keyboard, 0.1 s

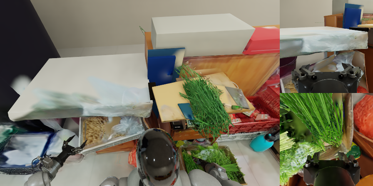R 434 1211 385, -9 78 62, -94 -27 21, 55. L -420 832 400, 35 25 90, 93 -1 -36, 97. Camera 1527, -2 72 69, 100 3 0

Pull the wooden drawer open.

R> d12 r13 w10 e5 j4
